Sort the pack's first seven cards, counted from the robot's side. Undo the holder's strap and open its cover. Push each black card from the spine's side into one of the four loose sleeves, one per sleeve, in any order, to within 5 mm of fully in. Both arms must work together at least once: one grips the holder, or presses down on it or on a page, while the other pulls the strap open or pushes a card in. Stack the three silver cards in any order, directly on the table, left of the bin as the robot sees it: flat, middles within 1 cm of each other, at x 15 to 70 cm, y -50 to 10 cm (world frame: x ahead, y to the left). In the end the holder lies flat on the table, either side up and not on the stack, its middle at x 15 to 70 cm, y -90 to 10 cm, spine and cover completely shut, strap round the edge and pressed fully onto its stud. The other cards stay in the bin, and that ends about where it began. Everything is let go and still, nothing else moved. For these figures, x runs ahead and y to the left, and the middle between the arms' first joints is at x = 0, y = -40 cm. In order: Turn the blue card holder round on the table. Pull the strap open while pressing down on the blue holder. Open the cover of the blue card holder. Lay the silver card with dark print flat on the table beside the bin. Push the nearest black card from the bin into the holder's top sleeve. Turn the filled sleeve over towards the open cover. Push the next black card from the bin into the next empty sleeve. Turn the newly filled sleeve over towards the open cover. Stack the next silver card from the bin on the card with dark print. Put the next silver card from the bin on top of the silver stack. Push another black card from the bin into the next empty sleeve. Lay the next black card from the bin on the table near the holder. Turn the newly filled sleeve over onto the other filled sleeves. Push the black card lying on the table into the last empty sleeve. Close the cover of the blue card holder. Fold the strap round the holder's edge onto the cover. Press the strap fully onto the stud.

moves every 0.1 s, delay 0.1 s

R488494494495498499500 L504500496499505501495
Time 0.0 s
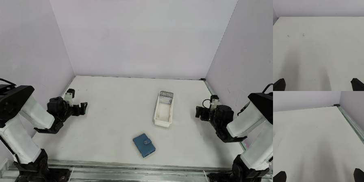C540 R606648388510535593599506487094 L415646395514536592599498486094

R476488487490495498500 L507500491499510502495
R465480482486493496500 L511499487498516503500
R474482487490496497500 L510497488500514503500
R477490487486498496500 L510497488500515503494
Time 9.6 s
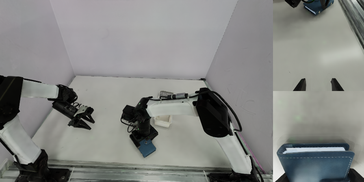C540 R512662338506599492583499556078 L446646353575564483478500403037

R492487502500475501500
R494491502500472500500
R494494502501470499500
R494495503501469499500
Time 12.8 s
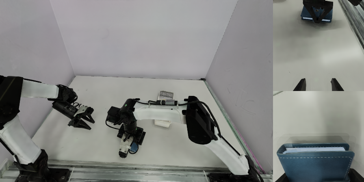C540 R496661340504600506405502531078 L446646353575564483478500403037

R493505504501490502500
R494506504501495501500
R495506504501497502500
R497505503
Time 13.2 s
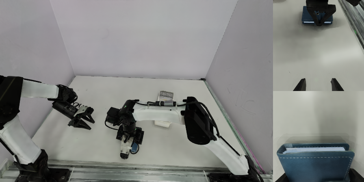C540 R495663340504600507403502524078 L446646353575564483478500403037

R497503503
R498502503
R498502503
R498502503
R498502503
R498502503
R498502502
R498501502
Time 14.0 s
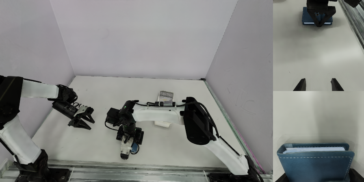C540 R495663341504600507403502523078 L446646353575564483478500403037

R498501502
R498499502501500501516
R498498502501500501516
R499492502501501501513
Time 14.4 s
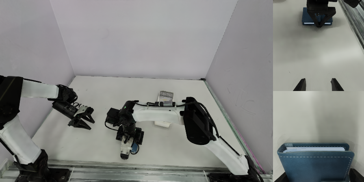C540 R494663341502600508403500522092 L446646353575564483478500403037

R502485500
R503479500
R503472500
R502468500
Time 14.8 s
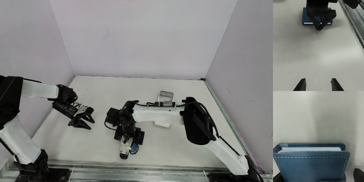C540 R494662341502600508402500522093 L446646353575564483478500403037

R501467501
R503467500500501502500
R504466499500501504500
R504463499500501506500
